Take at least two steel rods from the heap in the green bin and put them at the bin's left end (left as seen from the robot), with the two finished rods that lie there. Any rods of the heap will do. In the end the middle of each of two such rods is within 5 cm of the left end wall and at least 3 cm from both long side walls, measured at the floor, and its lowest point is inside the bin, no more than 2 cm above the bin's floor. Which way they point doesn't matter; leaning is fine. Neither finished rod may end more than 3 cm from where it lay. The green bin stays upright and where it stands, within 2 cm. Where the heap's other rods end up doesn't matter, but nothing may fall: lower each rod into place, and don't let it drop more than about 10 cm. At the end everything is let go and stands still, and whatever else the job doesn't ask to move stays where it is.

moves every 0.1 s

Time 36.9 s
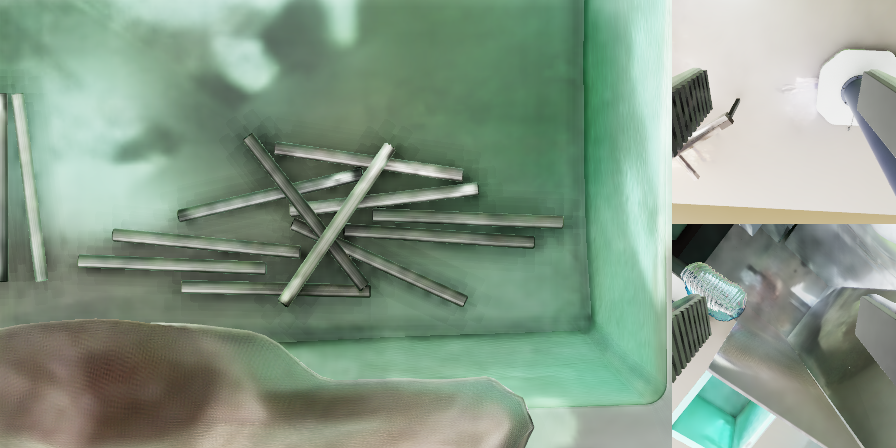C593 R578610237497596527576485564074e617599207 L376679231497600492600504503074e399654190

R497501501e499500501
R490501503499502501500e495499502 L498500498
R478504505497503503500e490497504 L497500498
R466507507495504504500e485496506 L498500499
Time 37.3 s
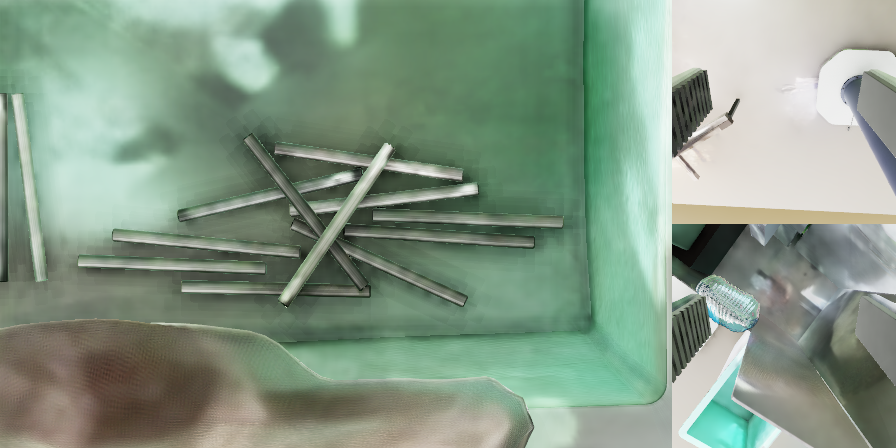C593 R571612239494597524578490561074e614599208 L376679231497600492600504503074e399654190

R458510507493506504500e481495507
R449513506492508505500e476494508
R442517505491510504500e472493508
R439520504490512503500e470491508
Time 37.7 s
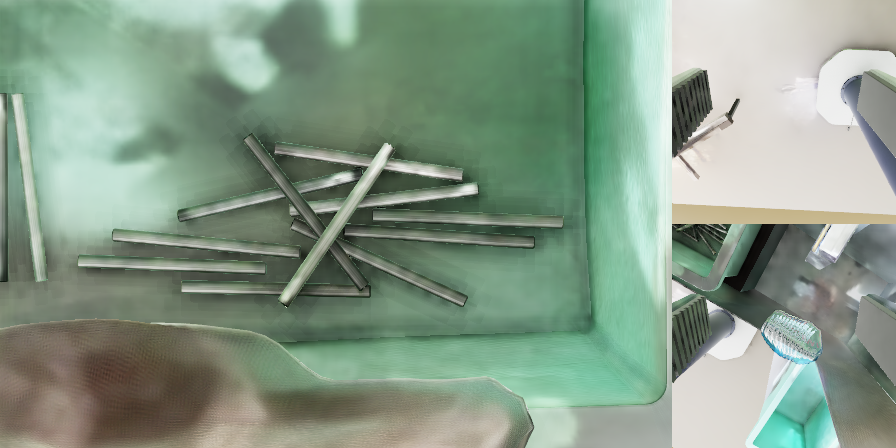C593 R548619241489599512587504549074e604596211 L376679231497600492600504503074e399654190

R438524501489515501500e468489507
R439528500489518500500e466488506
R442531500491519498500e466488505
R446533501492521497500e466486503
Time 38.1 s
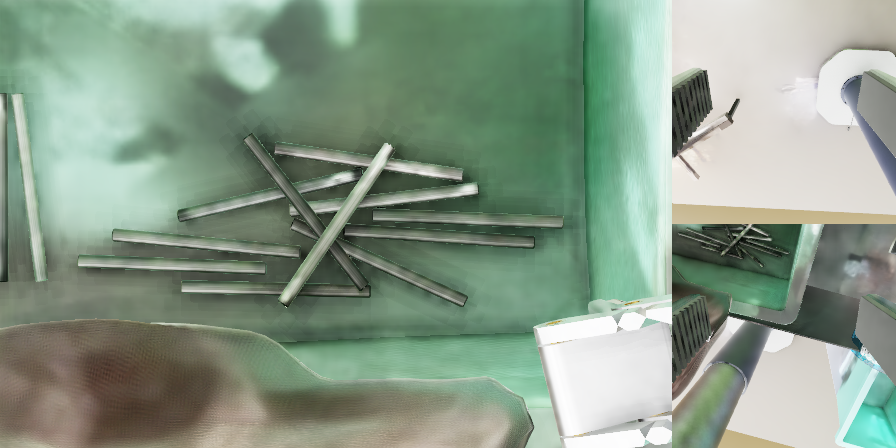C593 R524630242490599500596510525074e592592213 L376679231497600492600504503074e399654190

R452534503494523496500e466486502
R460535506496525494500e467486500
R466534509498525494500e468485499
R473531513501524494500e471486498
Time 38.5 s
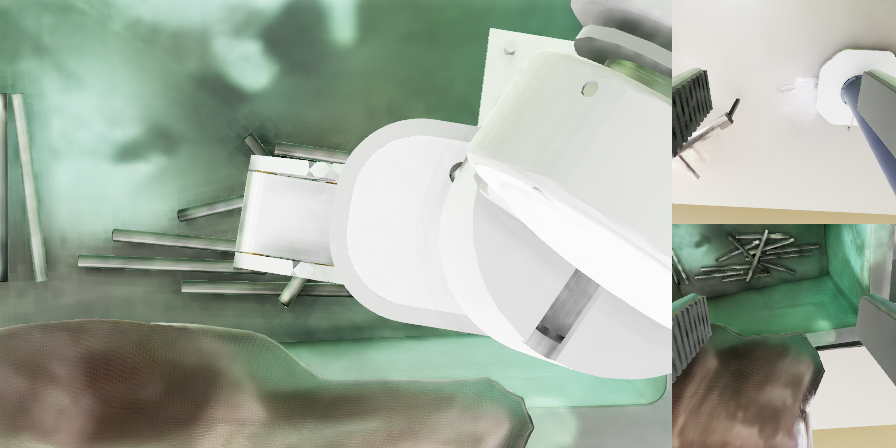C593 R504648245495600495598504480074e577586213 L376679231497600492600504503074e399654190

R480528516503523494500e473486497
R485523518504521495500e476487496
R491517518505518496500e480489496
R494512517505515497500e484491497
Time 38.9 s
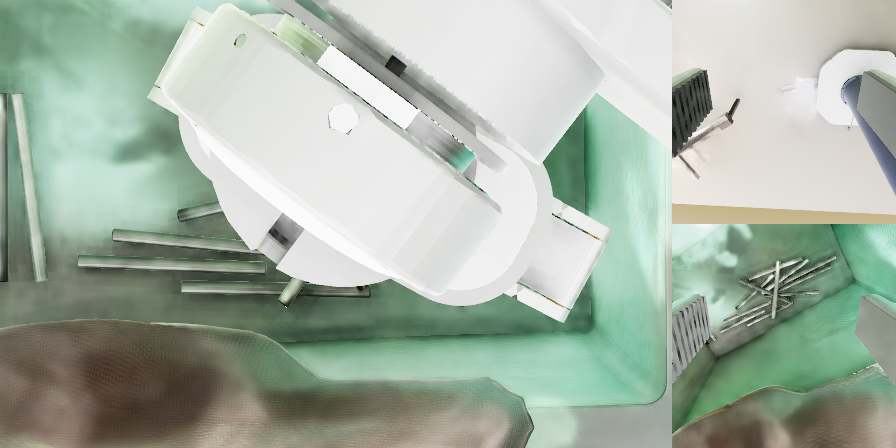C593 R498657252501600501587500451074e568581212 L376679231497600492600504503074e399654190

R497508514504511497500e487494497
R499503508502506498500e492496498
R499500503e497498499
hold
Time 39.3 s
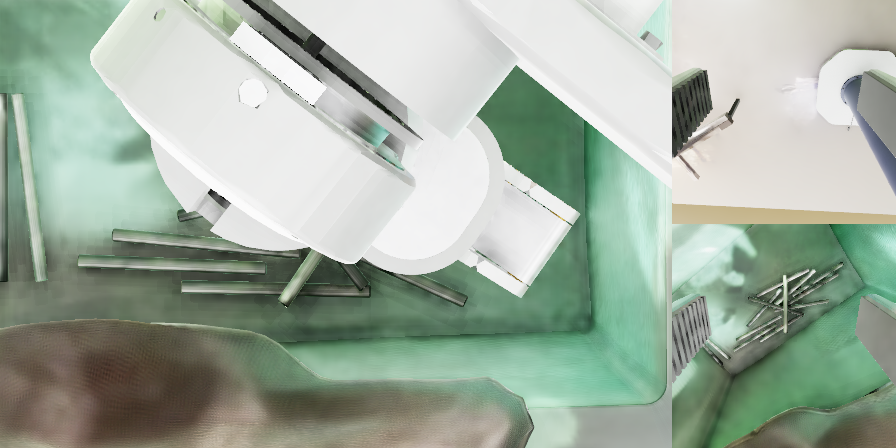C593 R498659255503600504583500444074e564581211 L376679231497600492600504503074e399654190

hold
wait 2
R497531499499500500500e498514501
R493599494496500500500e490546502
R495647483494500499500e483569498
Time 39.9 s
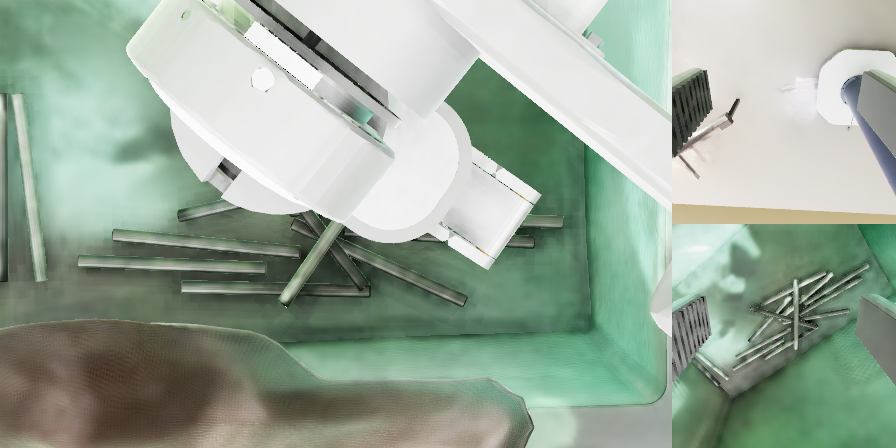C593 R495683256502600503582500443074e563589212 L376679231497600492600504503074e399654190

R499623479495500499500e485559495
R500557484497499499500e491529496
R501513494
hold
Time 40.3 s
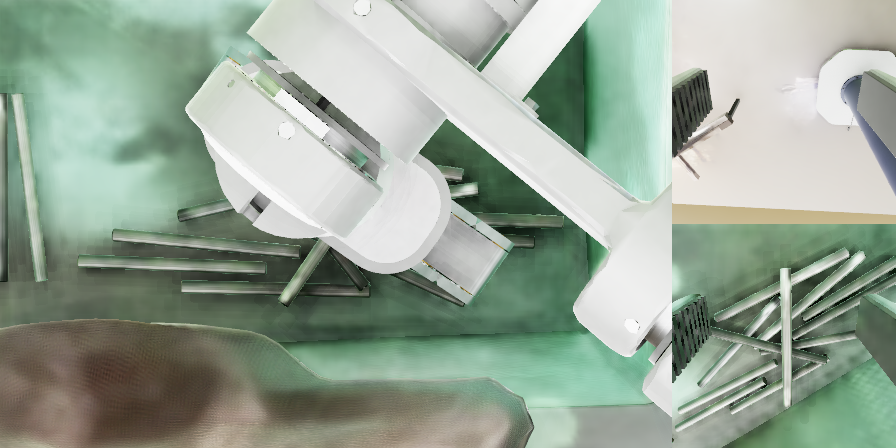C593 R495707250502600498582497443074e559602211 L376679231497600492600504503074e399654190

hold
hold
R500501500499500500460
R500502499499500500460
R500502499500500500460
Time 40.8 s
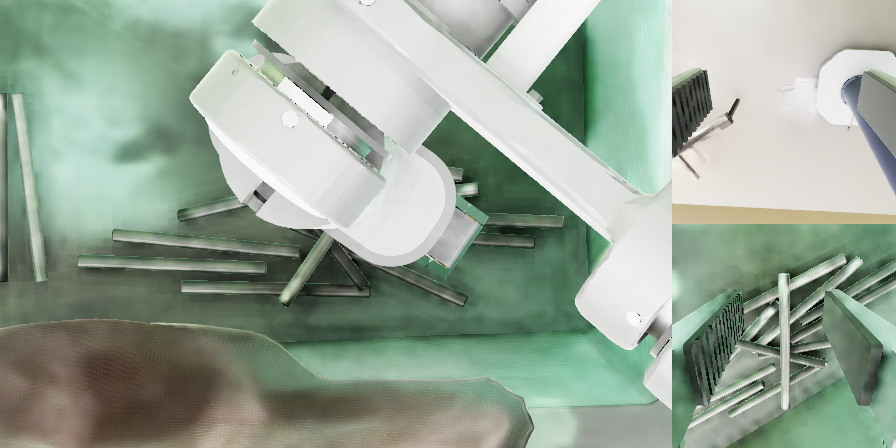C593 R495707251503600498583497444034e559602211 L376679231497600492600504503074e399654190

R499502498499499500477
R500502498
R499502499
R500502499
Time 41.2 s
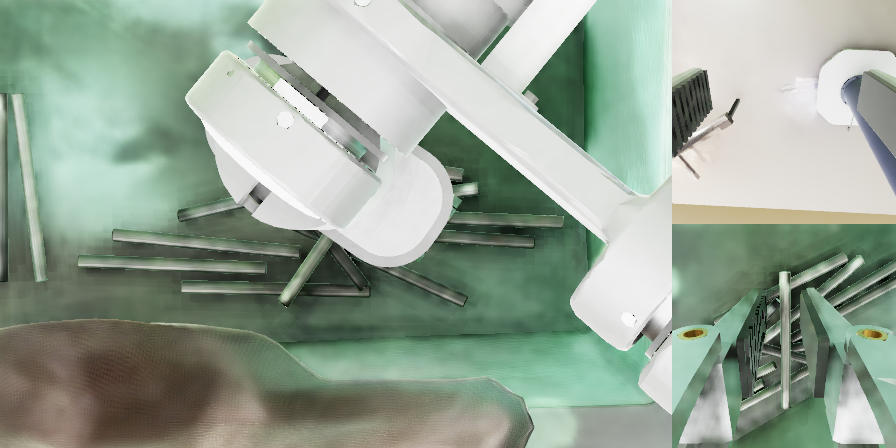C593 R495707251503600498583496444019e559603210 L376679231497600492600504503074e399654190

R500503499e499509499
R500503500e499510498
R497503498
R499503499
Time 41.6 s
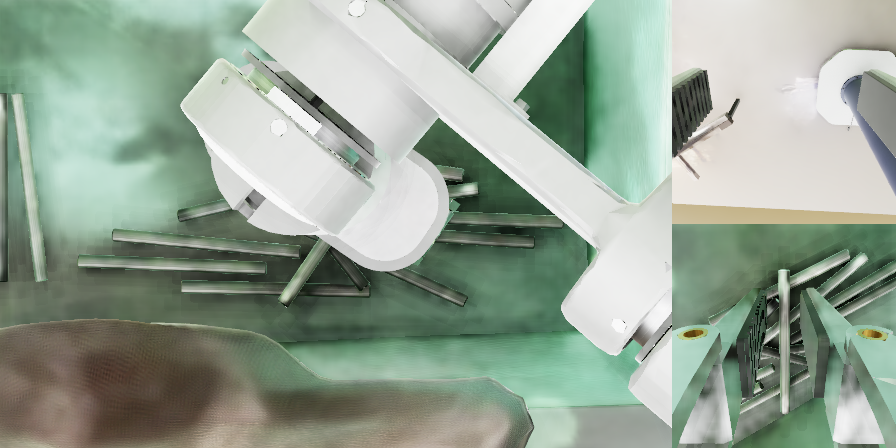C593 R495709250503600498583496444019e559605210 L376679231497600492600504503074e399654190

R500502500
R500502500
R500502499
R499503499
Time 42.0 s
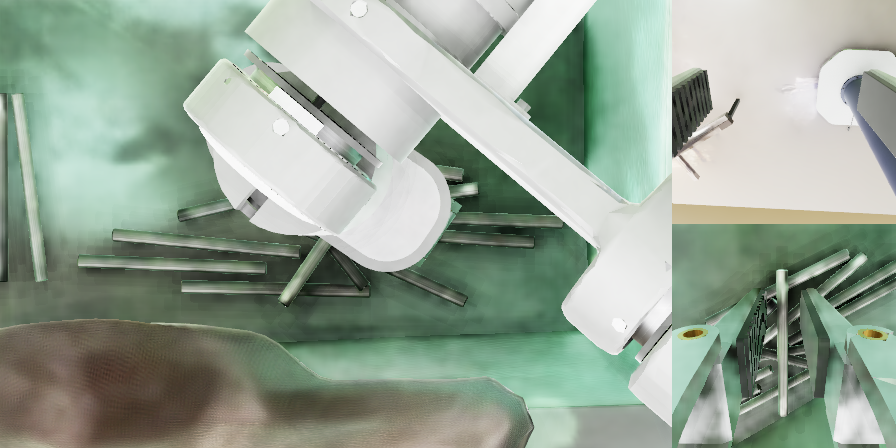C593 R495709250504600498583496445019e559605210 L376679231497600492600504503074e399654190

R500500500
R500500500
R500500500
R500499500
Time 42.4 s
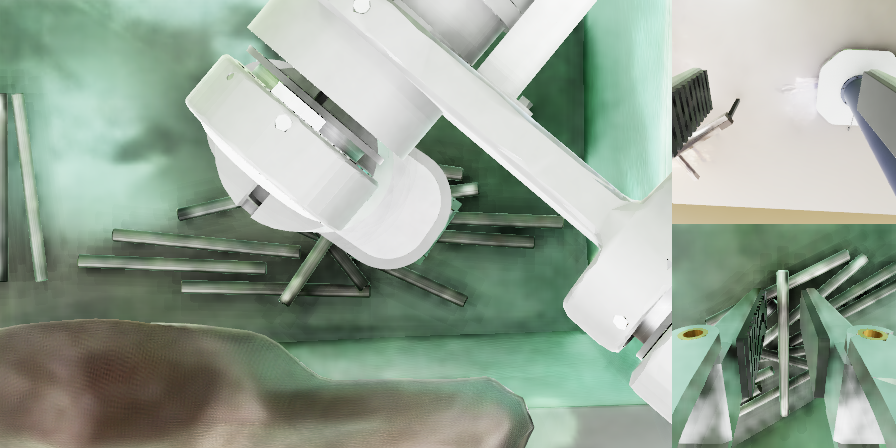C593 R495709250503600498583496444019e559605210 L376679231497600492600504503074e399654190

R500498500
hold
R500500500500500500487
R500500499500500500487
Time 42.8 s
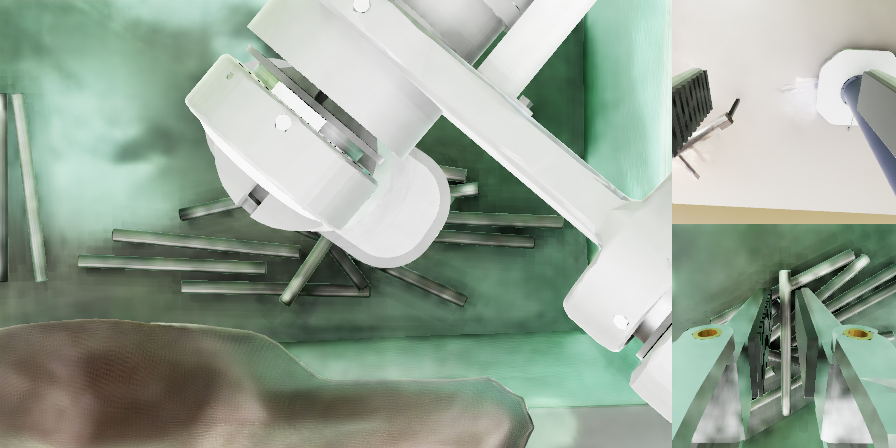C593 R495709250503600498583496444013e559605210 L376679231497600492600504503074e399654190

R500500499500500500494
hold
hold
hold
hold
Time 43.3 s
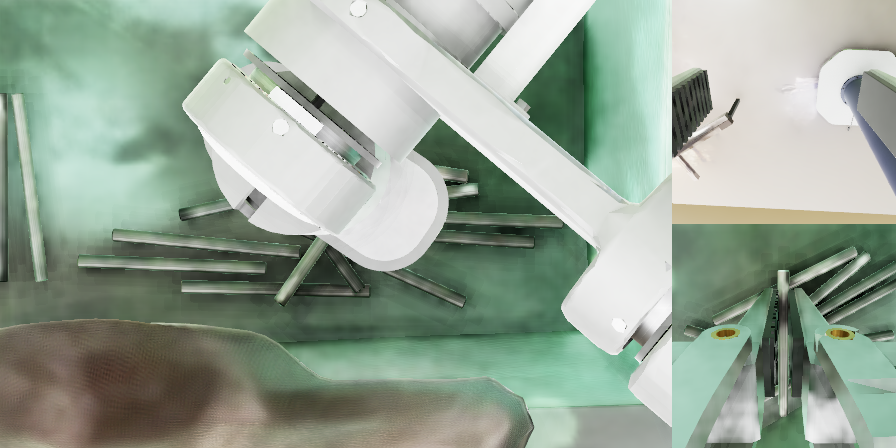C593 R495709250503600498583496445005e559605210 L376679231497600492600504503074e399654190

R500495500
R500490500
R500478501
R500468501
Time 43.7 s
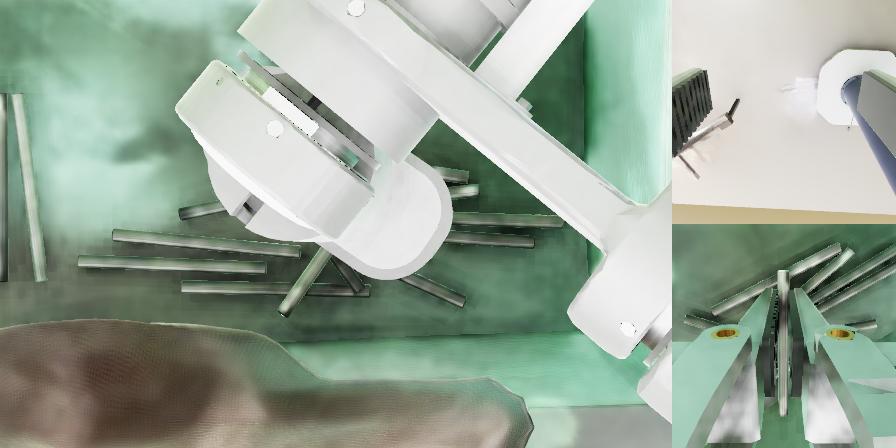C593 R495706249504600497583495445005e560604211 L376679231497600492600504503074e399654190

R500479502
R499493502
hold
hold
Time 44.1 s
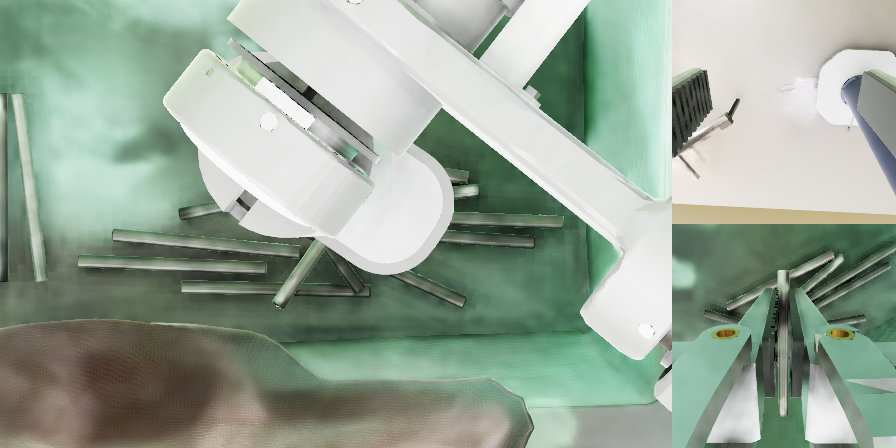C593 R495699250504600498583496445005e560600211 L376679231497600492600504503074e399654190

hold
R497500500500498501500e500500500
R490503501500494503500e498501499
R481506501501490505500e495503499
R473508501501486507500e492504498
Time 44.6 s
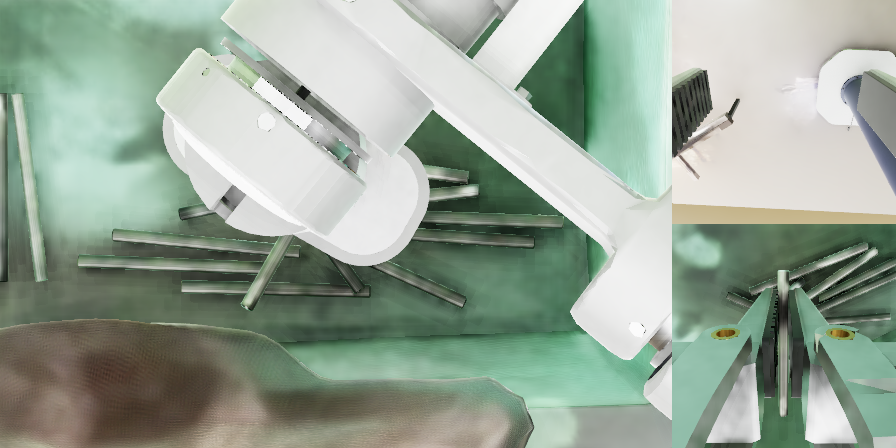C593 R489700251497600499589502455005e559600211 L376679231497600492600504503074e399654190

R466508500502482509500e490505497
R463509501503480509500e489506497
R461508502504479509500e487506496
R461506502505480510500e488506496
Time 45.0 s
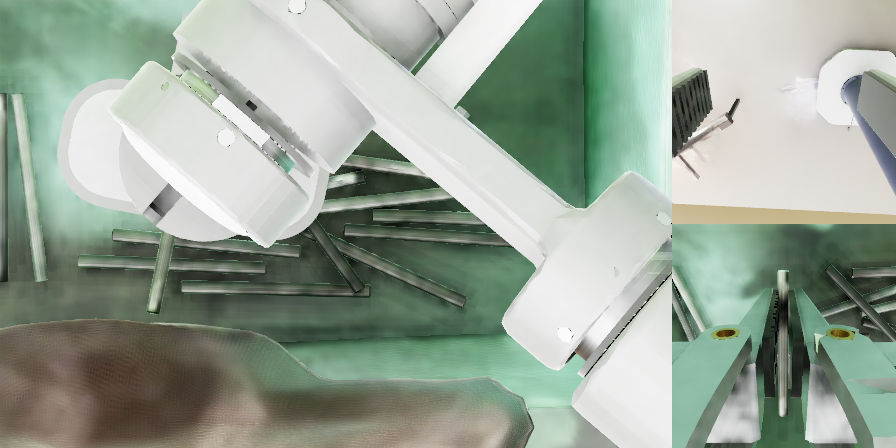C593 R473703252483598501597517485005e555603209 L376679231497600492600504503074e399654190

R463505502506482509500e490505496
R467504503506483508500e489505496
R472503502505486507500e490504496
R480502502504490504500e493503497
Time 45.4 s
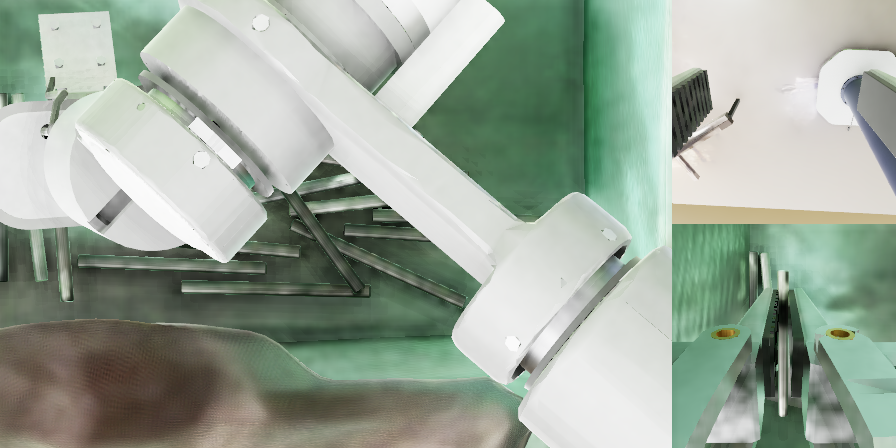C593 R459704253471596504595528510005e551604208 L376679231497600492600504503074e399654190

R489501501503494502500e495502498
R494501500e499501500
hold
hold
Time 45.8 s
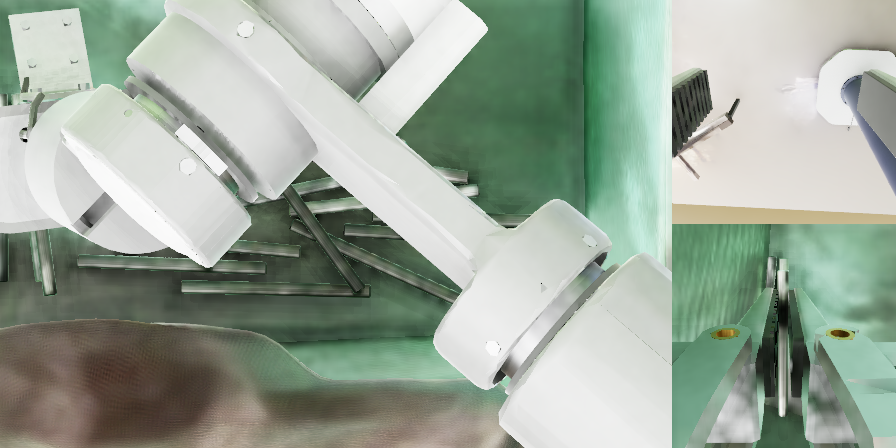C593 R457704254469595505595530513005e550605207 L376679231497600492600504503074e399654190

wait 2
R498505499
R496510499
R496508499
R498505499
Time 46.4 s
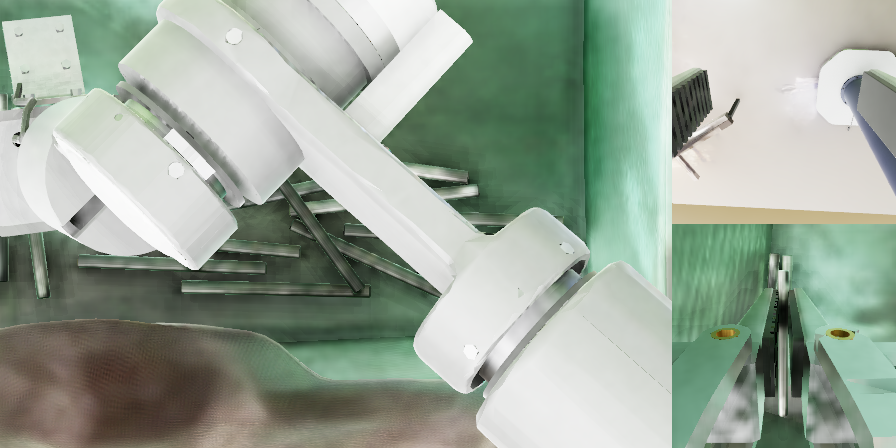C593 R456707253469595504594530513005e548607207 L376679231497600492600504503074e399654190

R499505500
R500503500500500500511
R500501499500500500511
R500500500500500500508
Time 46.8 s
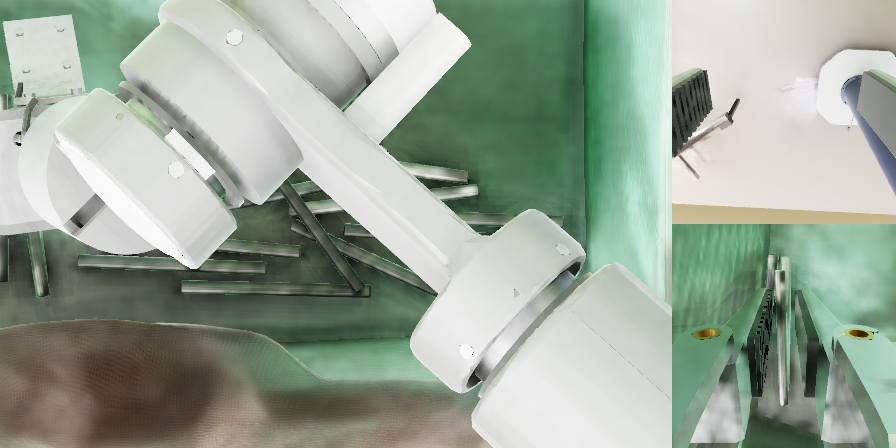C593 R456708254469595504594530513013e548607206 L376679231497600492600504503074e399654190

hold
hold
hold
hold
R502493500
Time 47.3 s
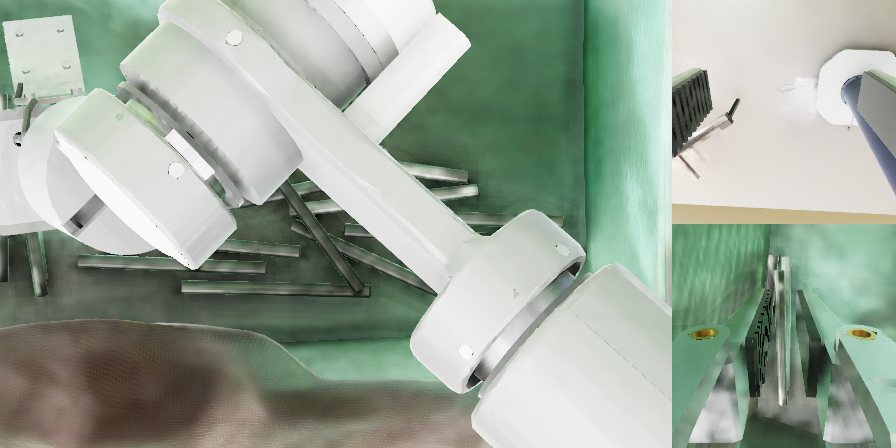C593 R456708254469595504594530513014e548607206 L376679231497600492600504503074e399654190

R504486500
R505477500501500500506e513493506
R508470502501500500506e517490507
R503479502
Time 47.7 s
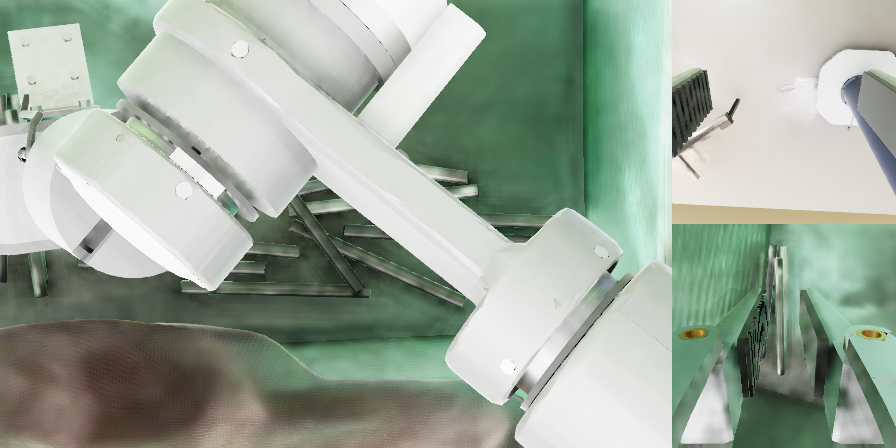C593 R458700253470595505595529514018e553604208 L376679231497600492600504503074e399654190

R501493502
hold
hold
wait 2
R505503499500497498500e498500499
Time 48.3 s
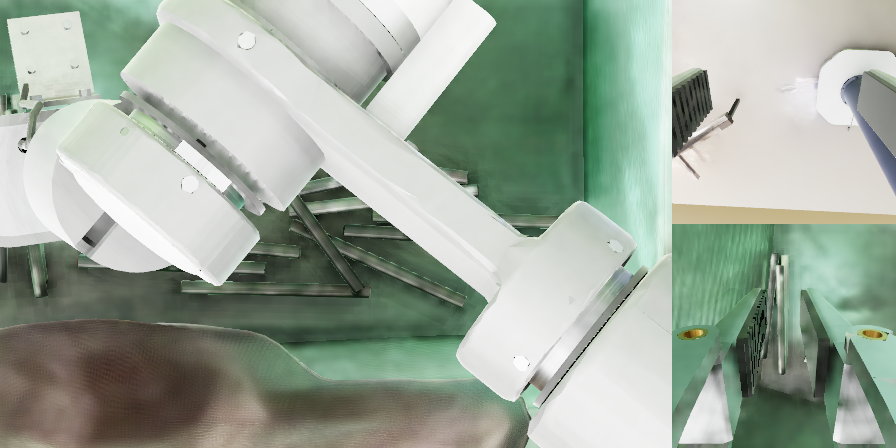C593 R459699253470595505595529515019e553603209 L376679231497600492600504503074e399654190

R519509497501489492500e496499499
R535513495503480487500e495498499
R543514493503475484500e496497499
R547512494501476483500e494497498
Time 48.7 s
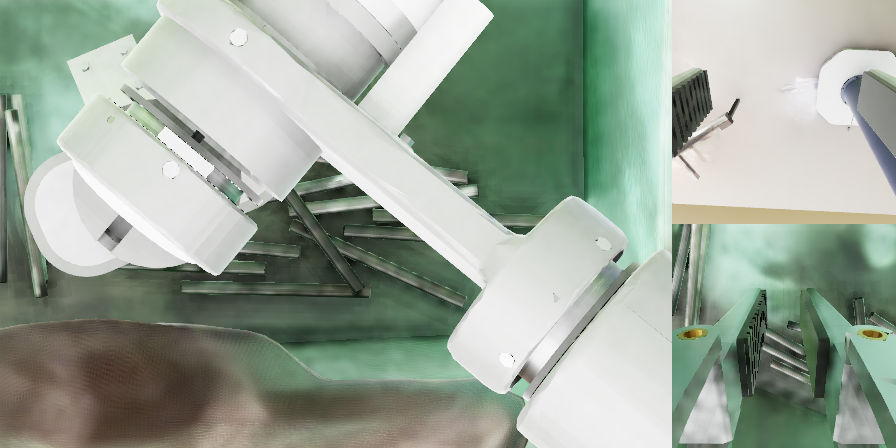C593 R474705250489599500589510544019e552603208 L376679231497600492600504503074e399654190

R539507496499480486500e494497498
R526504498499487491500e496498499
R509501499500495497500e500498500
R502500500
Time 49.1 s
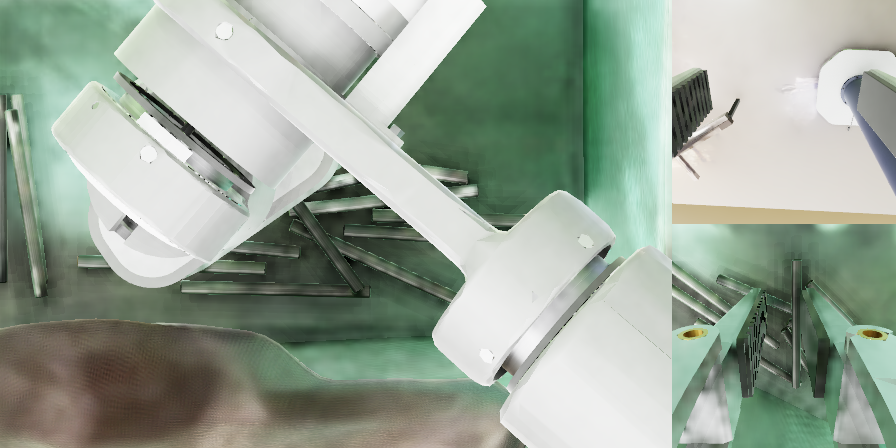C593 R483706249500600499581501558019e550602208 L376679231497600492600504503074e399654190

hold
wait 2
R501501501
R502501502
R502501501501500499500
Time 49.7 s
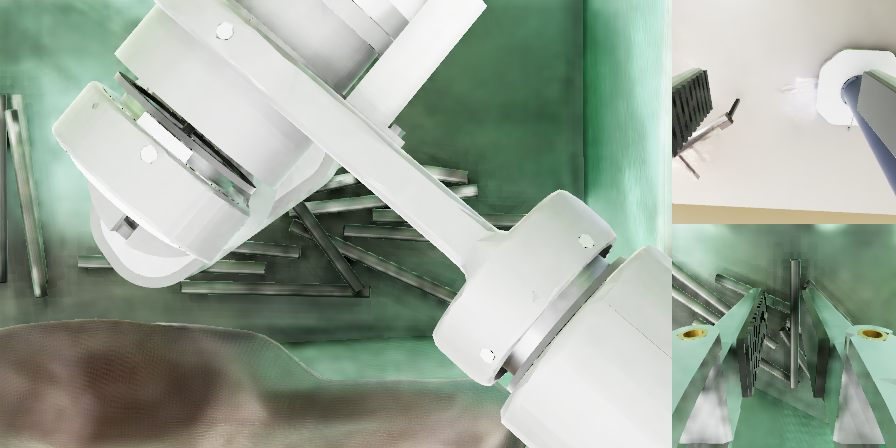C593 R484706250500600499581500558019e550602208 L376679231497600492600504503074e399654190

R502501501
R502502501
R502502502
R502501501500499499500
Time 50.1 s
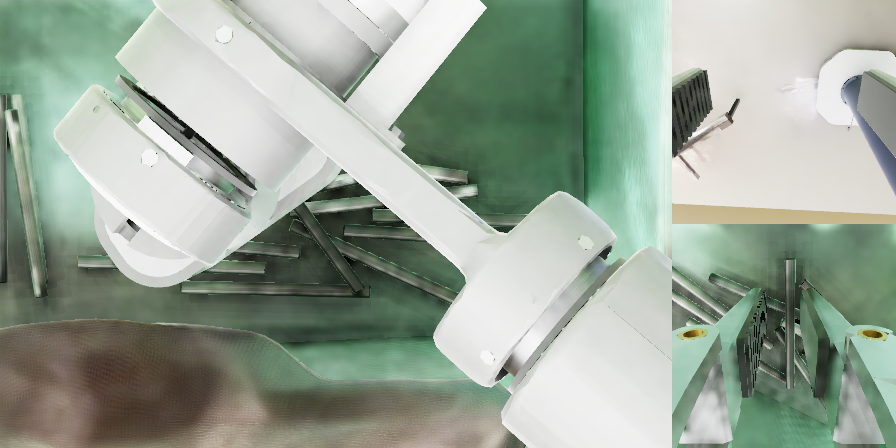C593 R484707250501600500581499559019e550602208 L376679231497600492600504503074e399654190

R502501501e501508499
R501502501e502510500
R498501498
R499502499
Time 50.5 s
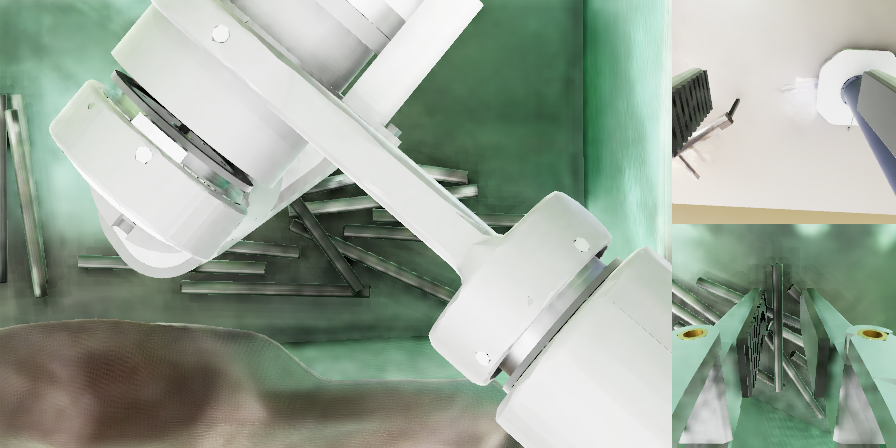C593 R485707251502600501580498560019e550604208 L376679231497600492600504503074e399654190

R500503500
R500503500
R500502500
R499502499
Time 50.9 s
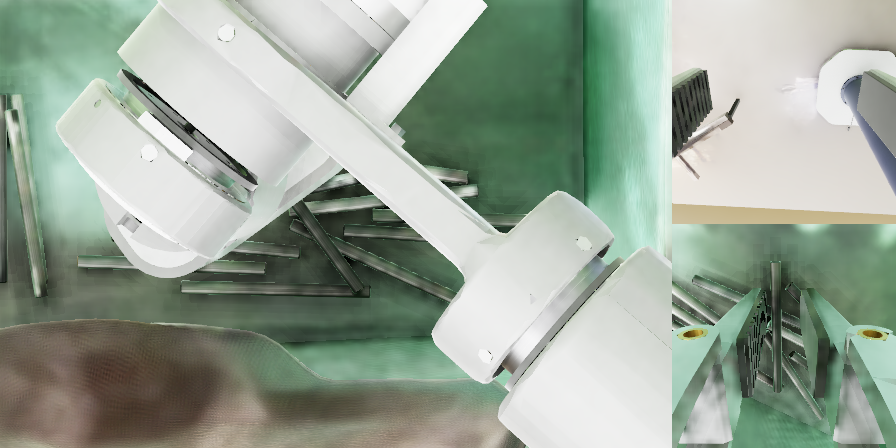C593 R486708251502600501580498559019e550605208 L376679231497600492600504503074e399654190

R500503500
R500503500e502509499
R500503499e502509499
R497503497
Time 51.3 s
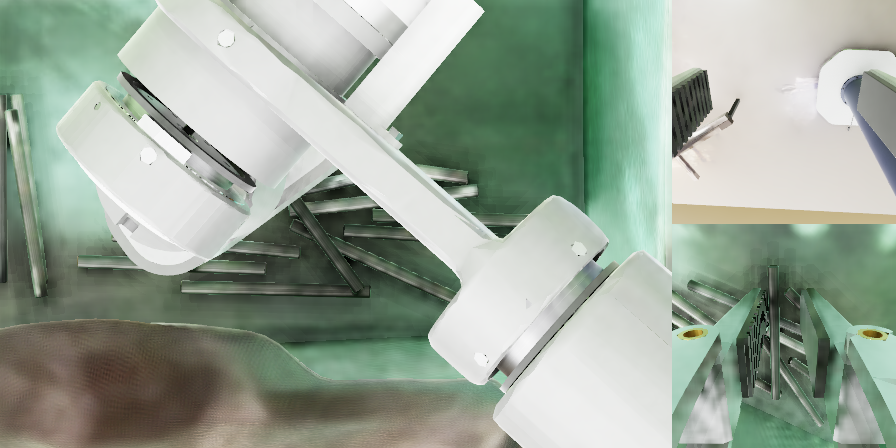C593 R486709252503600501580497560019e550607207 L376679231497600492600504503074e399654190

R499502499
R499502500
R499503500
R500503500
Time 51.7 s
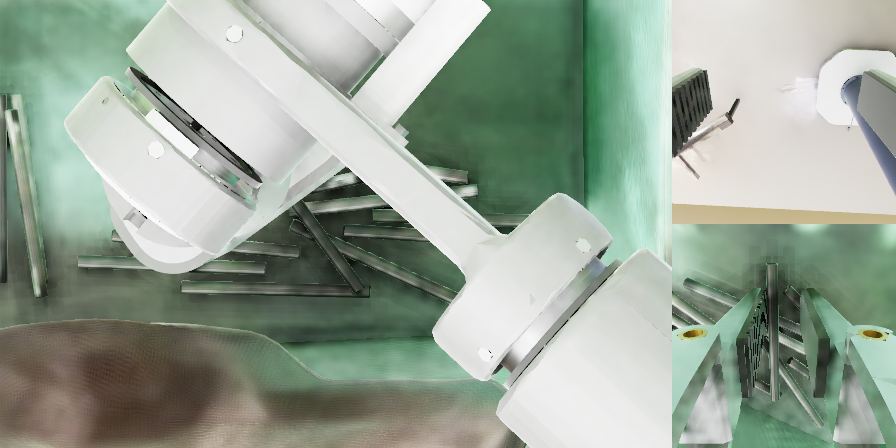C593 R486709252503600501580497559019e550607207 L376679231497600492600504503074e399654190

R500500500
R500500500
R500500500
R500499500
hold
R500499500500500500487
R500500500500500500487
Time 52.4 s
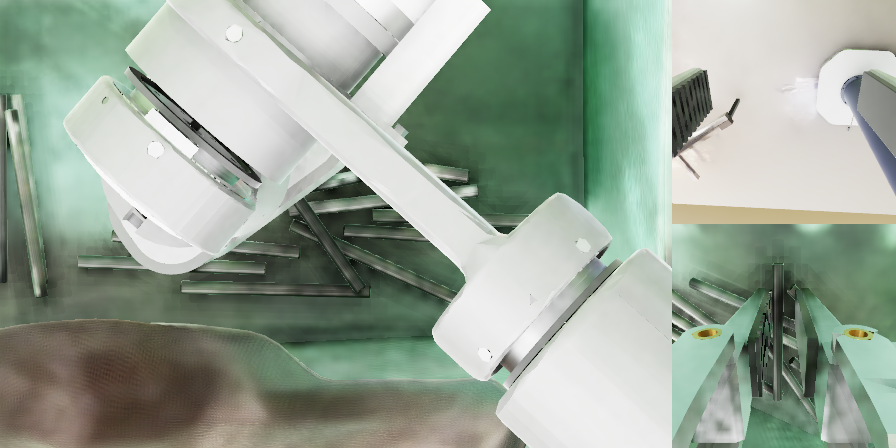C593 R486709251502600501580498559013e550607207 L376679231497600492600504503074e399654190

R500500500500500500494
R500499500500500500505
R500500500500500500505
hold
R500495500
R500490500
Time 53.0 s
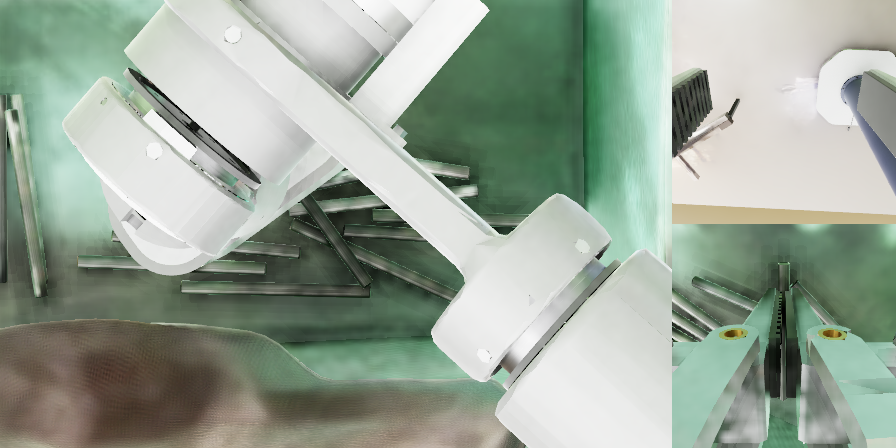C593 R486709251503600501580498560002e550607207 L376679231497600492600504503074e399654190

R500478500
R500467501
R500479503
R500494503
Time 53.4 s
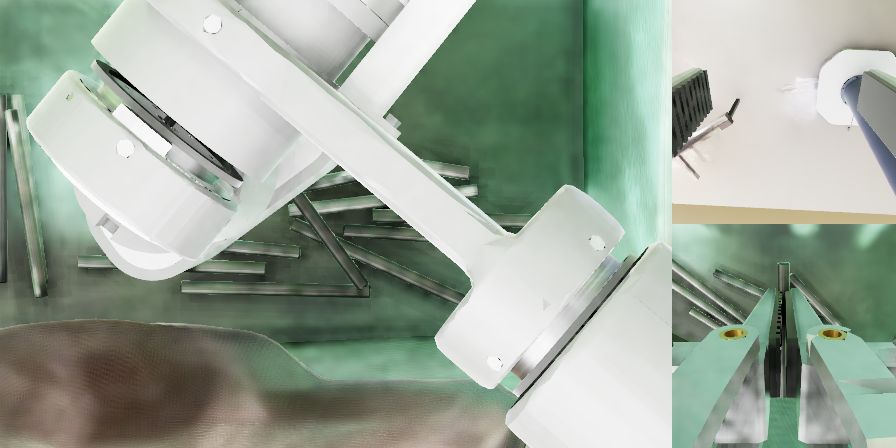C593 R486700251503600501580497560002e551602208 L376679231497600492600504503074e399654190

hold
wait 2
R493502500500503502500e500501500
R476507499500510508500e499502499
R457512499500517514500e498504499
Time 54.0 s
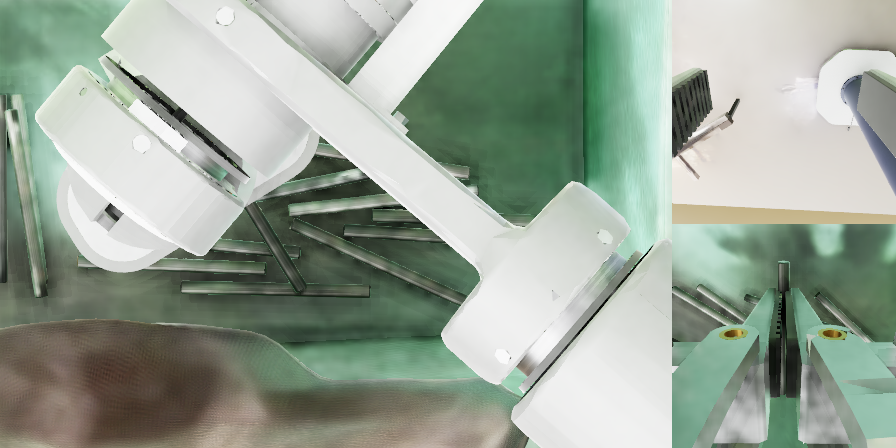C593 R480700252496600501585503553002e552602208 L376679231497600492600504503074e399654190

R449512503499523517500e496505498
R449509504497524517500e495505498
R458505506497521514500e495504498
R475503504498513509500e498503499
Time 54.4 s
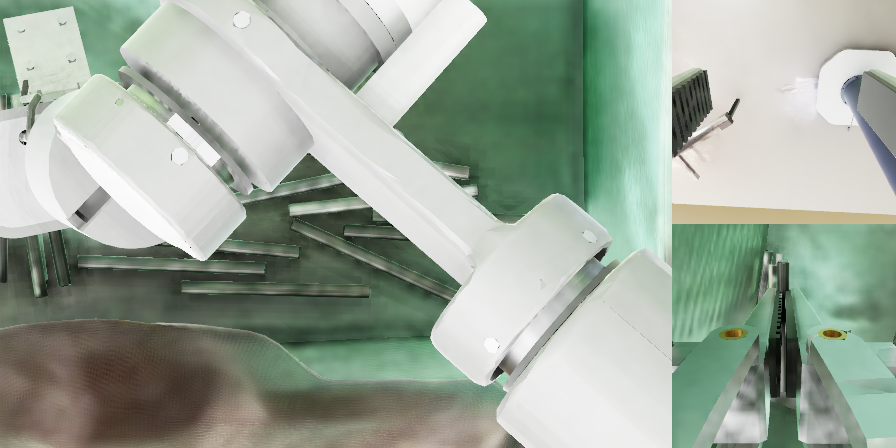C593 R457703254470595504594529519002e550604208 L376679231497600492600504503074e399654190

R492502502499505503500e500501500
hold
hold
hold
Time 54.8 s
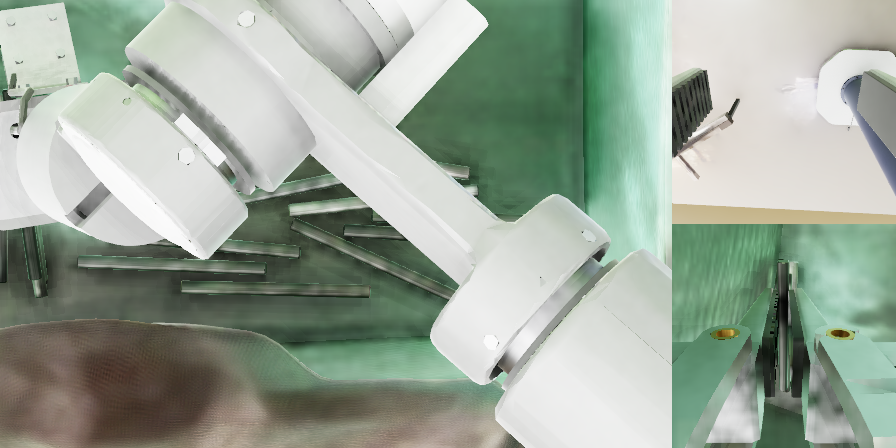C593 R456703254468595504594531516005e550605207 L376679231497600492600504503074e399654190

hold
R504505499
R508510499
R507509499501499500500
R505506500
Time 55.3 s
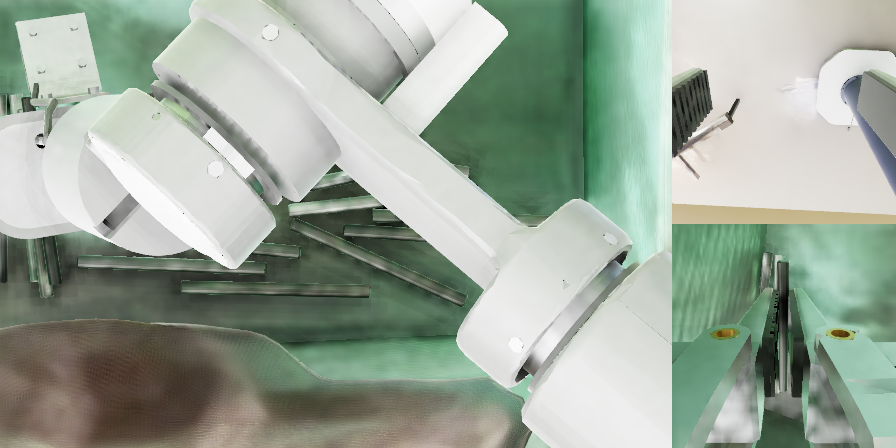C593 R458706253468595504594531517005e552606208 L376679231497600492600504503074e399654190

R503505500
R501504500500500500511
R500502500500500500511e500506499
R500500500500500500508
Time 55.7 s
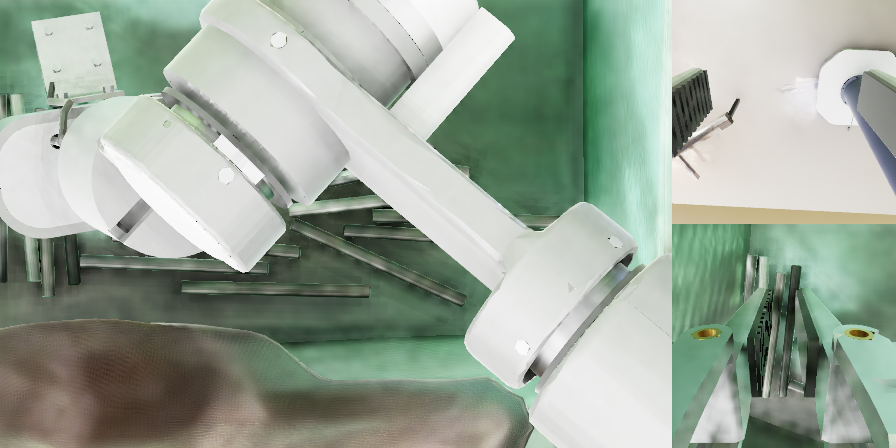C593 R459708254469595505594530518014e552607208 L376679231497600492600504503074e399654190

hold
hold
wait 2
R502493501
R504486500
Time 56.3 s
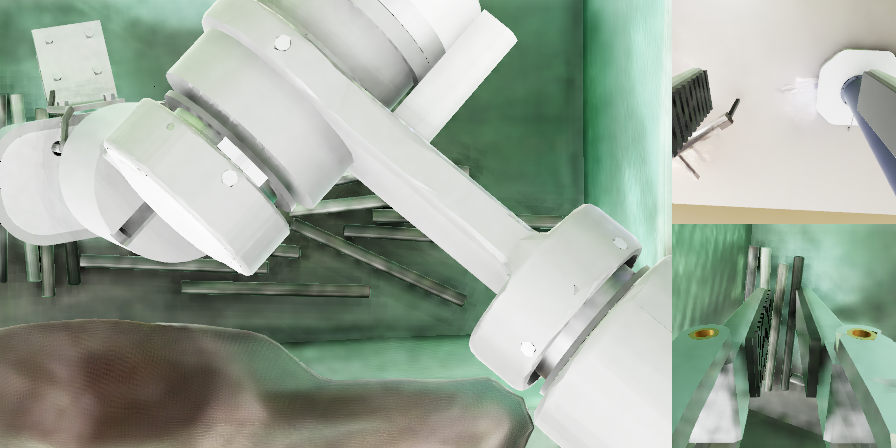C593 R459707253469595504594530518014e553607208 L376679231497600492600504503074e399654190

R506477501500500500506
R508471502500500500506
R514464503500502497500
R520460504500504495500
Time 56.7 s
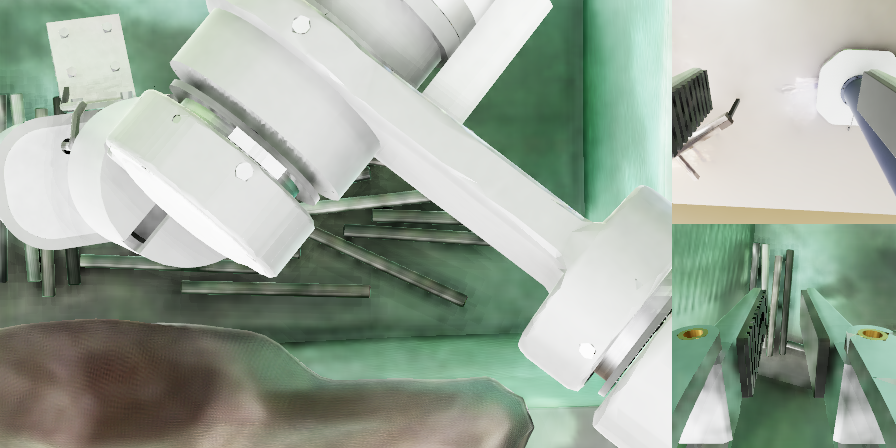C593 R464695252472596503595527515019e558599210 L376679231497600492600504503074e399654190

R521457505500504494512e508474503
R523455505500504493512e506474502
R520453504500504495523
R522453504500504494517
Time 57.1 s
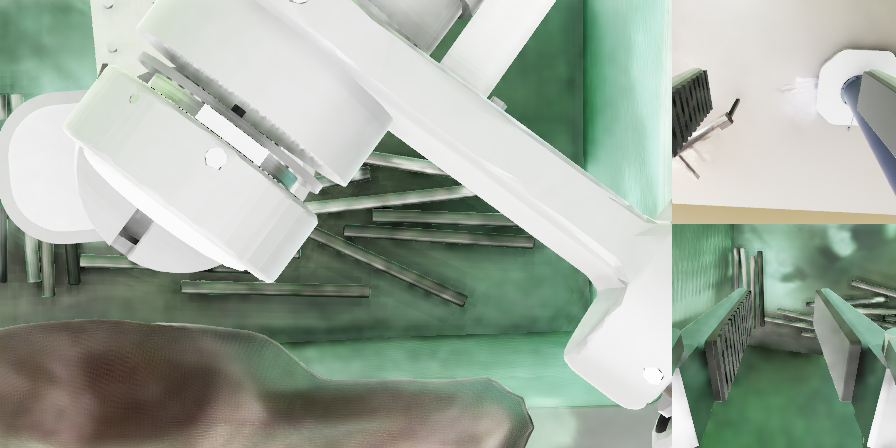C593 R473679253481598504598519509034e560589211 L376679231497600492600504503074e399654190

R522455505499504494526
R520456505500504494518
R518462504500504495526
R515467503500503496518
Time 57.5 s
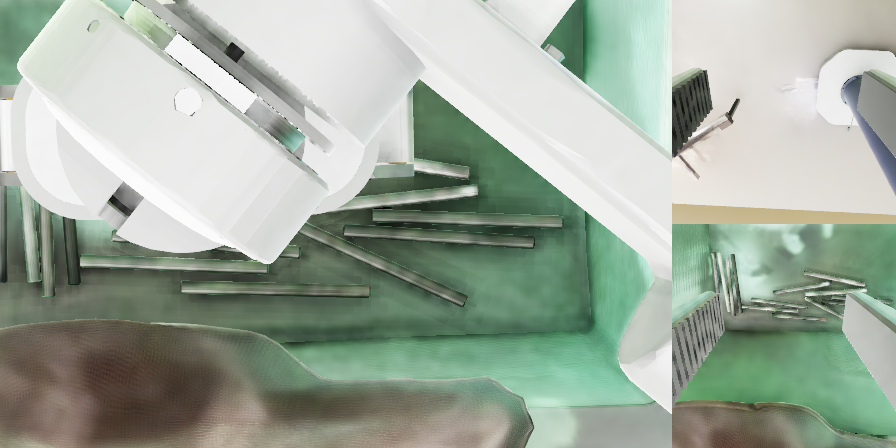C593 R484660254491600503600509502067e560577210 L376679231497600492600504503074e399654190

R508481502500502498512
R501494501
hold
hold
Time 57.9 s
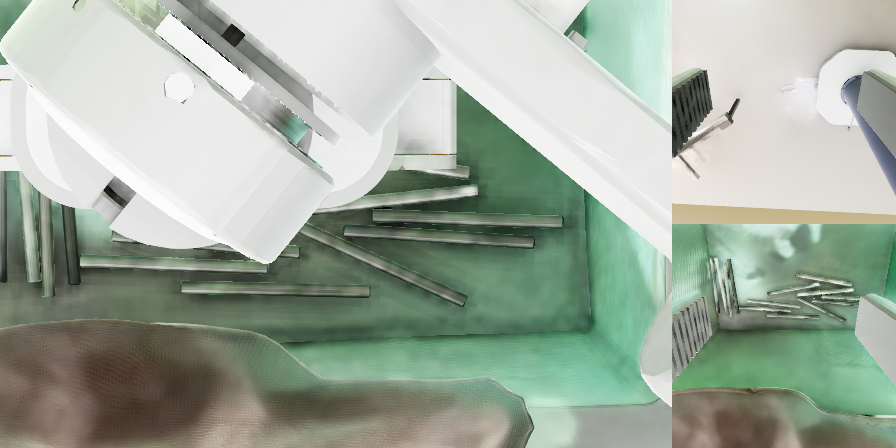C593 R485656255492600504600508501074e560574209 L376679231497600492600504503074e399654190

hold
hold
hold
hold
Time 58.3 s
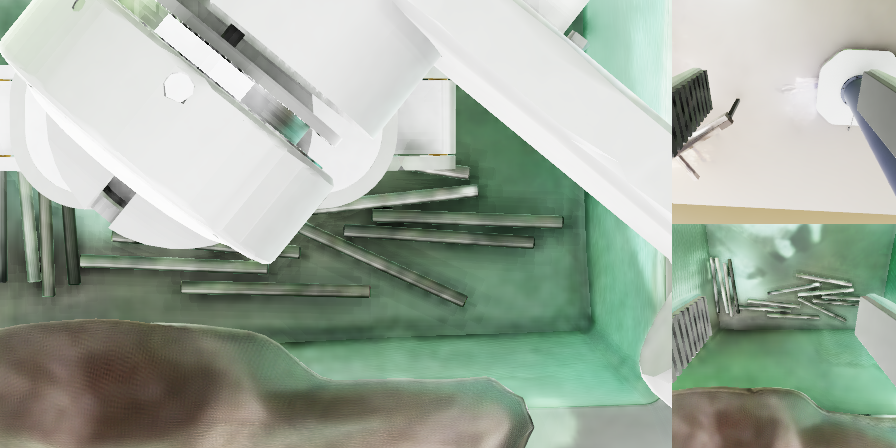C593 R485656255492600504600508501074e560574209 L376679231497600492600504503074e399654190

hold
hold
hold
hold
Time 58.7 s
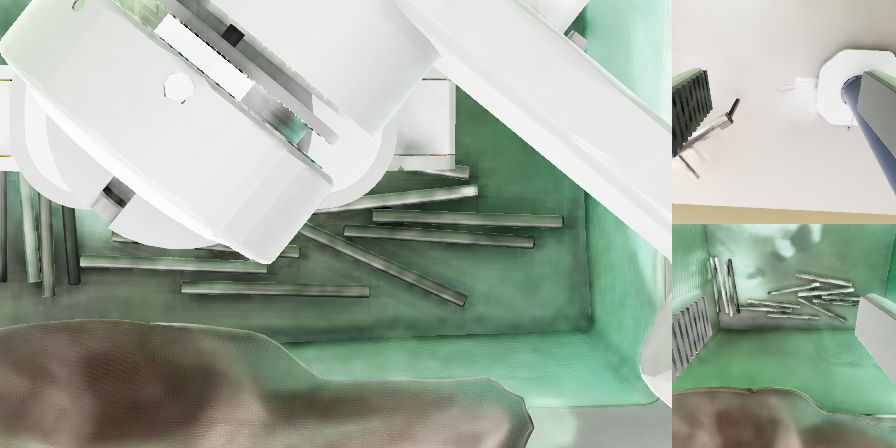C593 R485656255492600504600508501074e560574209 L376679231497600492600504503074e399654190

hold
hold
hold
